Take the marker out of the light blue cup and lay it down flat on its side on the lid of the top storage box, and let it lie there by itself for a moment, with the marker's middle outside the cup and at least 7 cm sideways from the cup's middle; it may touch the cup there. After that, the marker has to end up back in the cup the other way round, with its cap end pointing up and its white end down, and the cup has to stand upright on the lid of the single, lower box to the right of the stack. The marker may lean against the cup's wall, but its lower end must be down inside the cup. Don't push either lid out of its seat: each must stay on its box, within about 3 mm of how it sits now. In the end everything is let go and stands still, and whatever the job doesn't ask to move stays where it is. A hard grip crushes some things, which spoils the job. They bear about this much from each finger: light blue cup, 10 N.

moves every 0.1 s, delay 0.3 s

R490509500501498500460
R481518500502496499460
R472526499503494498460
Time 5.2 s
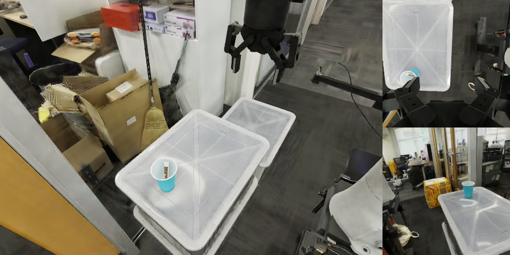C544 R534563349501600501581500441085e628477280

R472526500503494499460
R472523501503495499462
R484515501502497499471
R482516501502497499481
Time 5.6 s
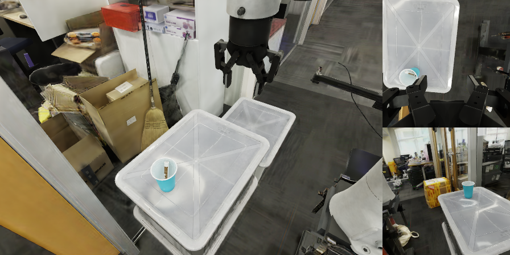C544 R526571349503600504585500447058e622474284

R478518501502495500490
R471526500503494499500
R480519501502496499500
R482514502502496499500
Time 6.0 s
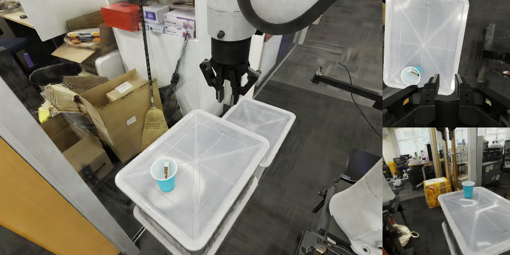C544 R518578349503600507588501452025e614471290

R479516500502495499500
R471526499503494499500
R480520500502497499500
R482515502502497500500
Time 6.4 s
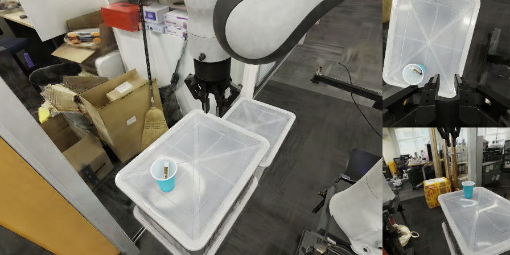C544 R510586349504599510591501459025e603470295

R478516502503495499500
R471527500503494499500
R480520500502497499500
R482515502502497500500
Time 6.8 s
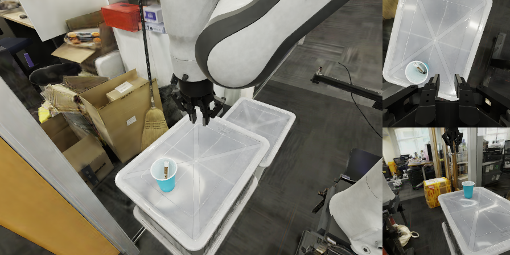C544 R501594348504599514594501465025e593470301

R479516501503495499500
R471527499503494499500
R480521500502497499500
R482516502502497500500
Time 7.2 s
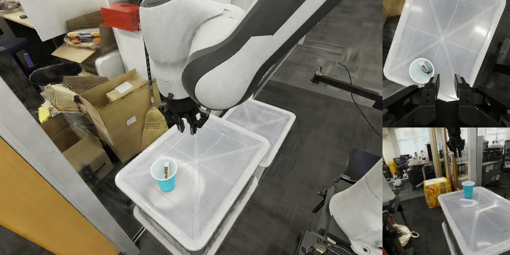C544 R493602348504598517596501471025e582472308

R480518502502495499500
R473529501502495499500
R481522502502497499500
R485518504502497500500
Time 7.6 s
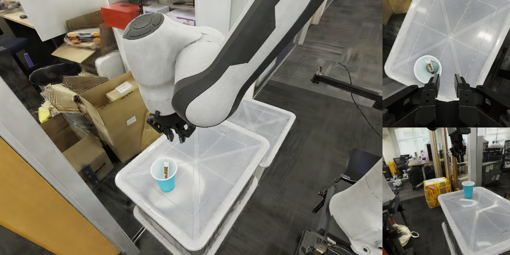C544 R484610348504598521598501478025e571476313

R485520503503496500500
R479533503502496499500
R485525503
R492518506
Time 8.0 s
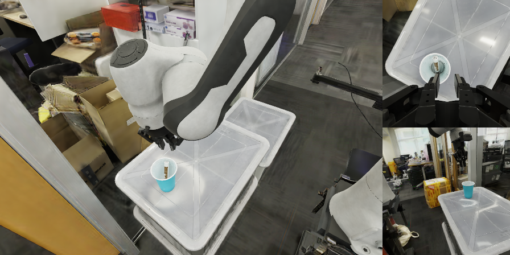C544 R477619348504597523599500484025e562482318

R497516506501499501500
R498524504
R497522504
R496513505
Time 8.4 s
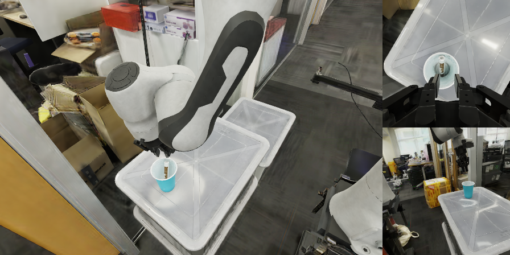C544 R472629350504597525599499487025e553488321

R497507503
R498508501
R499509502
R499509503
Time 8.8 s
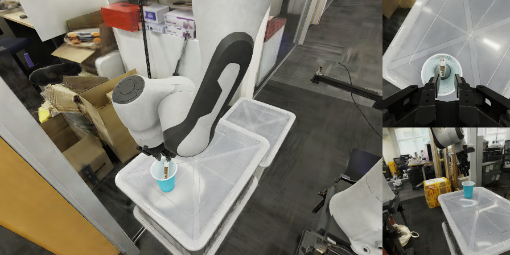C544 R472636351504597525599500487025e549492323

R499508503
R499508502
R498507502
R499505501
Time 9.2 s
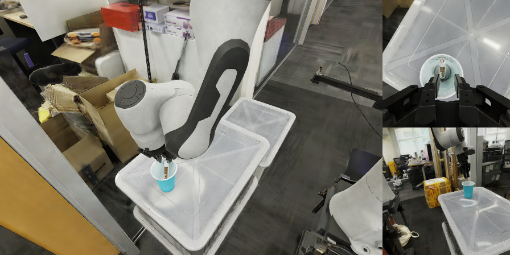C544 R472639352504597525599499487025e547494324

R499502500
hold
hold
hold
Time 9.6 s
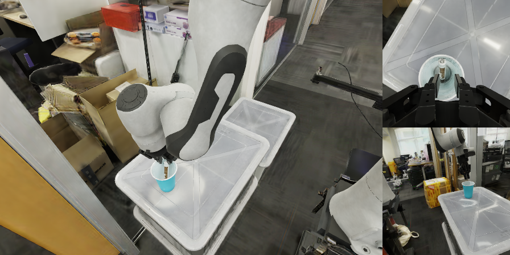C544 R472641352504597525599499487025e546496325

hold
R495510503501504500500
R491521505501508500500
R492533507500506499500
R496536508500503499500
R499527508500502500500
R498520506
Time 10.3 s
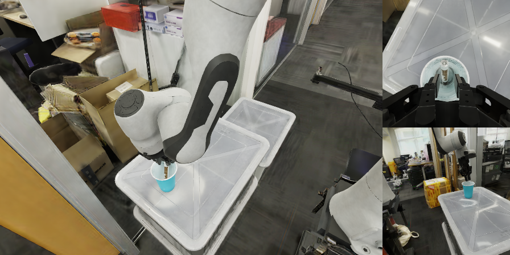C544 R470647354505597525598500481025e543500325

R499516504
R500512503
R500508502
R499501500500500500475
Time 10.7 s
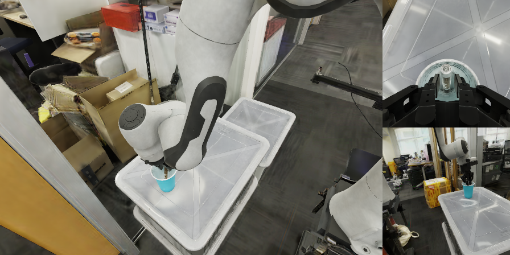C544 R470657356506597525598499478025e537508327

R499500500500500500475
R500501500500500500478
R500501500500500500483
R500501500500500500483
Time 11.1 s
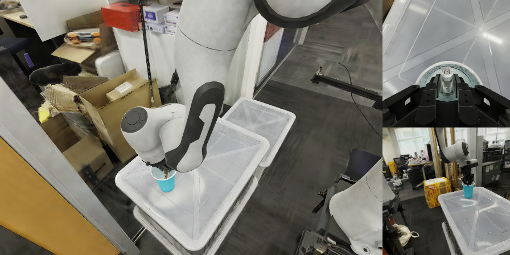C544 R469660357506597525598500478019e536510328

R500501500500500500483
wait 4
R500490500
R500480500
R501465499
R502457498
R503452499
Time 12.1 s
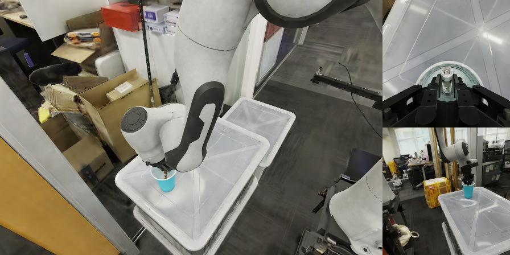C544 R469659357506597526598500478017e537509327

R503451499
R503453499
R503456498
R503469498
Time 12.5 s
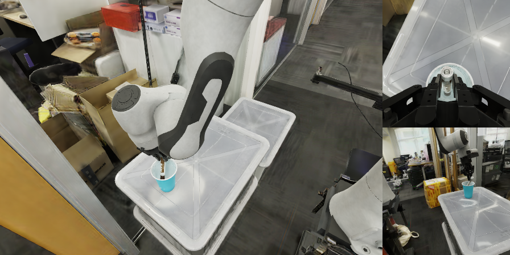C544 R469641357505596526598500478017e544498325

R503479498
R502492498
R502497499
R502498499
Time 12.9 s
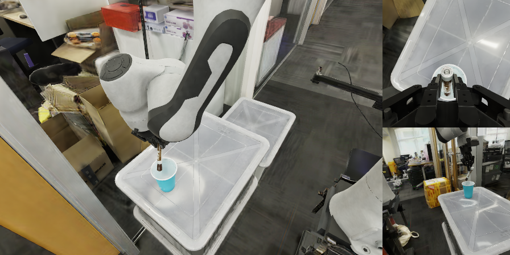C544 R469626357506596526598500478017e552490323

R502498499
R501498499
R501498499
R501498499
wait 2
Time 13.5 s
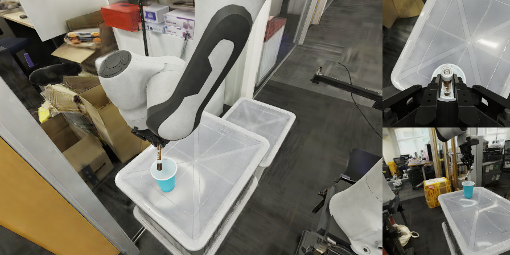C544 R469625357506597525598500478017e553489322

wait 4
R506502508497503502490
R511505515494506505490
R517507524490508508490
R520509525489509509490
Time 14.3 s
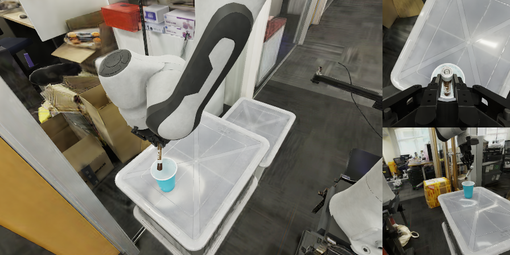C544 R470625357506597525597500477017e554488323

R513506516492506506490
R512505516492506507490
R512507517490509508490
R514507519492507507490
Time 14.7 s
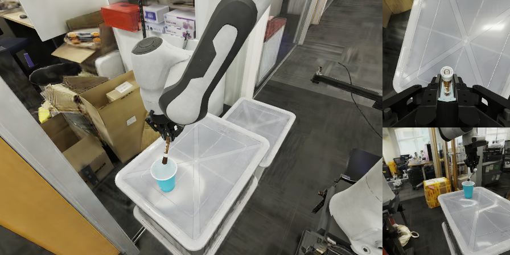C544 R477627367499599512594505466017e558488330

R515509522492506507490
R511507516490508508490
R512506517492506507490
R516509522493506507490
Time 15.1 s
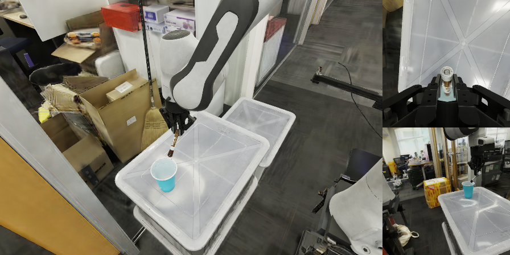C544 R483630375490600501589509454017e564489337

R511510516490509508490
R511509517492507507490
R515512523493506507490
R510515516491507507490
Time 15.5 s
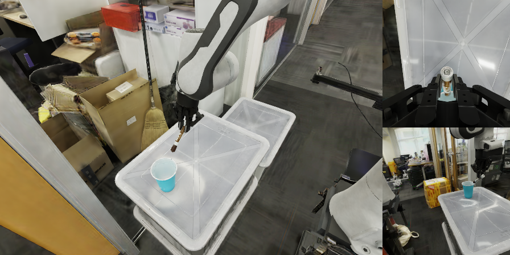C544 R488632382480597490582511443017e570491346

R510516518491507508490
R514520523492507507490
R511520518492507507490
R511523518492507507490
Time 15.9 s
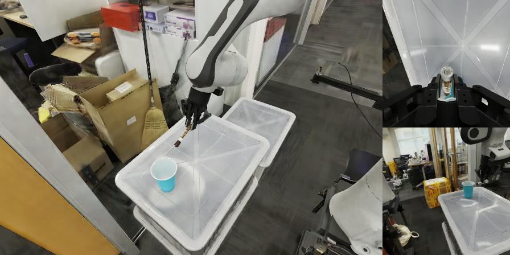C544 R494637390469593481574511434017e578497357

R514526521492507507490
R513527520493506507490
R510527519493506506490
R506519512495504504490
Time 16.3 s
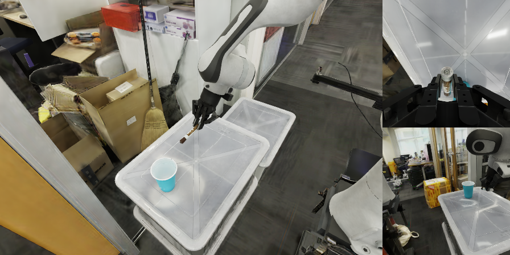C544 R500646399459587474565509425017e588507368

R507519513495504504490
R509523515494506505490
R513531519493507506490
R511524514495504505490
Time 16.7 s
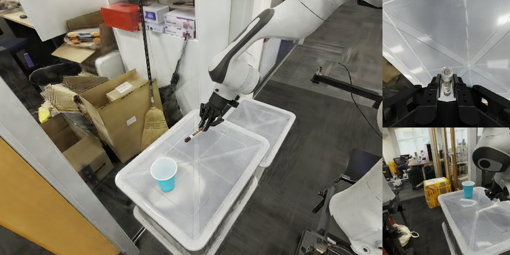C544 R505656405450581470559506419017e596520376

R507518511496503503490
R503516510496503502490
R506521511496504503490
R508521509497503503490
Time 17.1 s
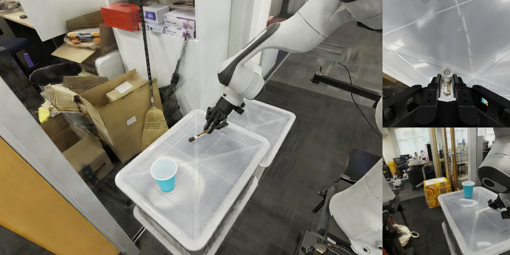C544 R510665411442575468552503414017e602532380

R505513507497502502490
R501509504
R499511501
R500512499
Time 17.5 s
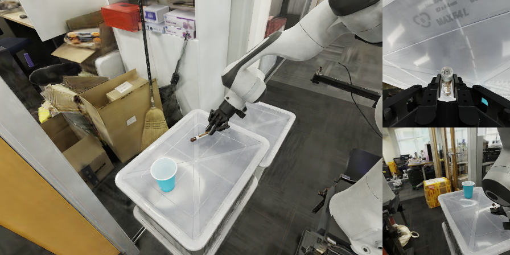C544 R512672415438571467547501412017e604539381

R501511501
R502510502
R501508501
R500507499
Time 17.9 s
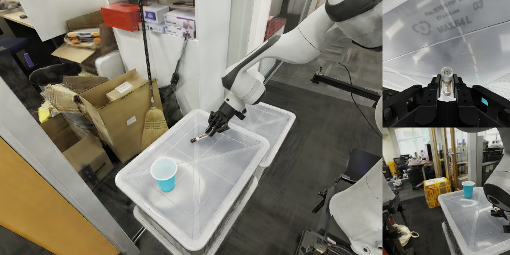C544 R512675415437570466547500412017e604542382

R500507500
R501506500500500500515
R501505500500500500515
R501503500500500500515
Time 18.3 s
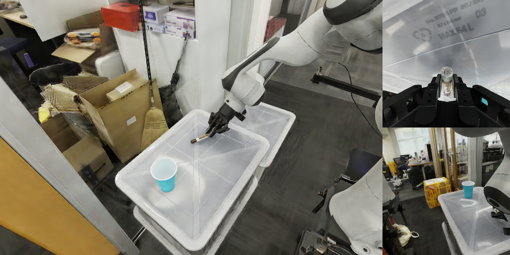C544 R512676416437570466547500412017e604544382

R500502500500500500507
R500503499
R500502500
hold
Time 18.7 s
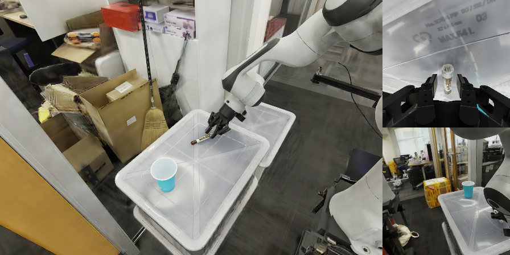C544 R512677416437570467547500412032e604545382

hold
hold
hold
hold
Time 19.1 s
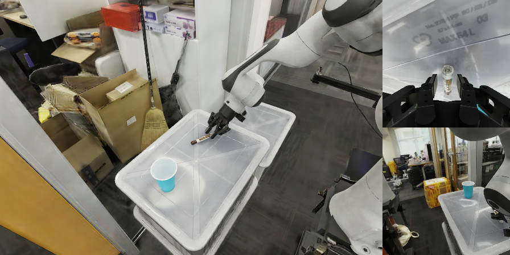C544 R512678416437570467547500412032e604545382

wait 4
R499497499502500496500
R497493498504500492500
R494486497507500486500
R493483496508500483500
R493488495509500482500
R492494493509500483500
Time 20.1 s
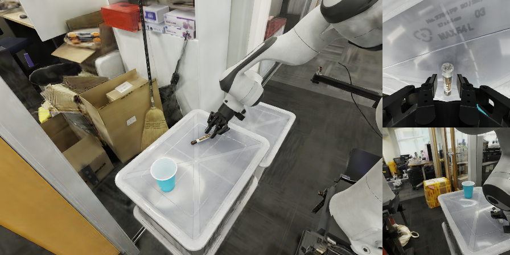C544 R512676416442576469547500412032e599540381

R491499493509501483500
R490499494509501482500
R489498495509500482500
R489498495509500482500
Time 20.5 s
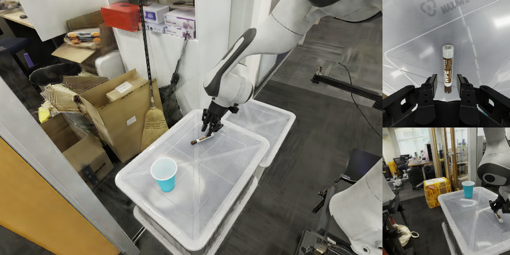C544 R508672413462590480547500412032e581526375

R491499496509500482500
R491499497509500482500
R489498496509501482500
R489498496509501482500
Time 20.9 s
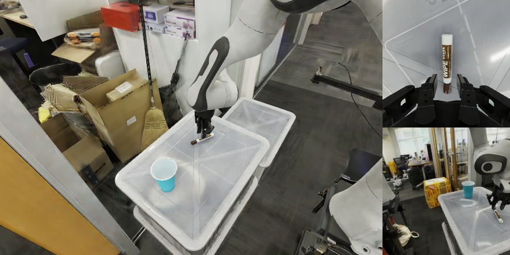C544 R503671411486599492547500412032e558521362

R490500496509500482500
R490500497509500483500
R490500497509501484500
R491499498508501485500
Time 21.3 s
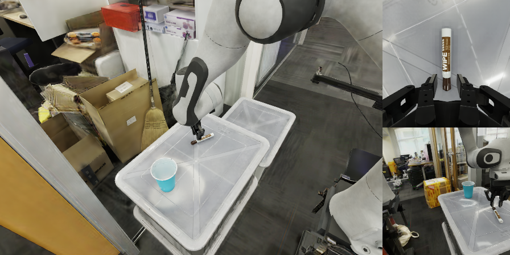C544 R498670408511599505547499412032e540522346

R493499499505500489500
R494500501504500492500
R496500501504500493500
R494500499505500491500
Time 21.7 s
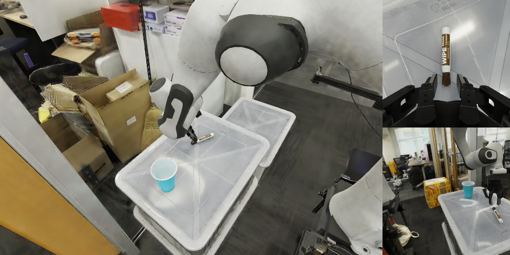C544 R494670405533593517547499412032e529529333

R493500496504500492500
R494499498503500493500
R497499501503501494500
R498500501502501497500
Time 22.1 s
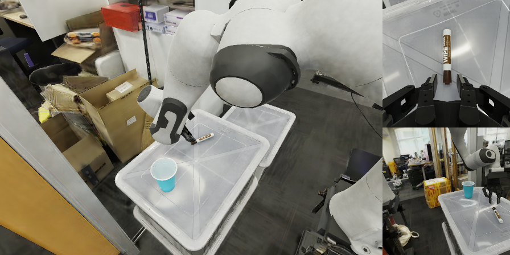C544 R492670405543588522547499412032e526534329

R498501500
hold
hold
hold
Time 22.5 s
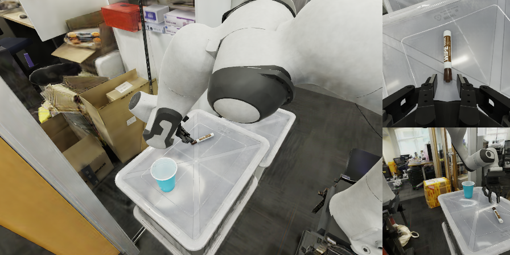C544 R490670404549584525546500411032e524538326

hold
hold
hold
hold
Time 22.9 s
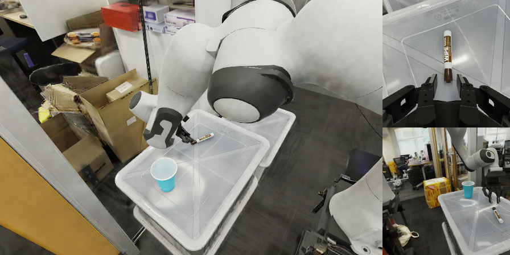C544 R490670405548584525546500411032e525538326

R504507501
R507512502
R508515504
R504511503
R502507502
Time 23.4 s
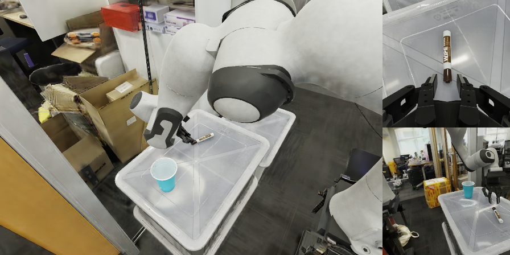C544 R491671405548584525546499411032e525539327

R501506502
R503508502
R503508503
R502507502
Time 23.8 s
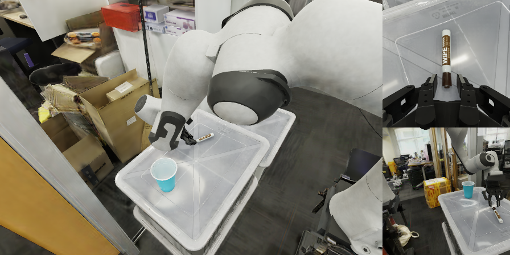C544 R494675405548584525546499411032e525541328

R501505502
R501505501
R500503501500500500468
R499502501500500500468
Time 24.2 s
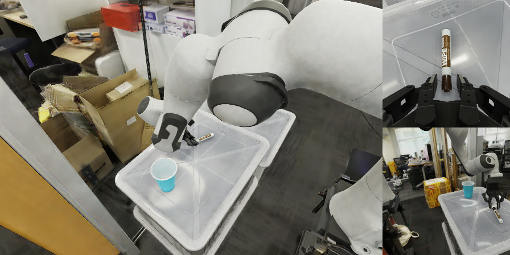C544 R495677406548584525546499411032e525542328

R499501501500500500471
R499501501500500500481
R500501500500500499484
R499501500500500499484
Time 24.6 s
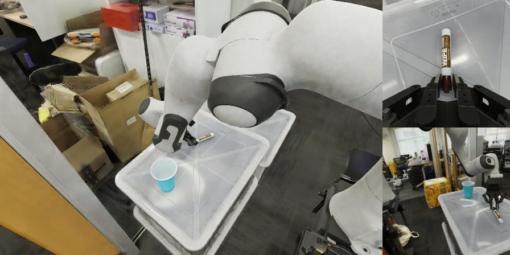C544 R495678406548584525546500411018e525543329

R500501500500500500484
hold
hold
hold
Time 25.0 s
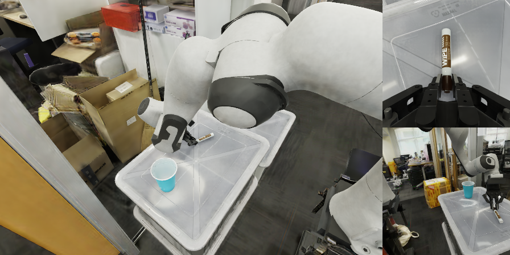C544 R495678406549584525546499411016e525543329

hold
hold
hold
hold
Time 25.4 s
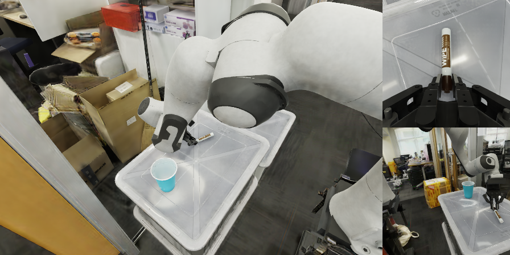C544 R495678407548584525546499411016e525543329

hold
hold
hold
R498488497499500502490
